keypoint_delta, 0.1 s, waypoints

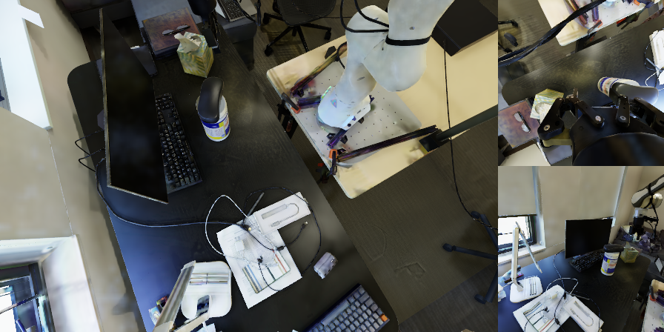R -93 575 599, 21 97 -9, 5 -10 -99, 76. Camera 873, 2 96 29, 100 -2 0

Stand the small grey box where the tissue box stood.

R528499452497501506493503497
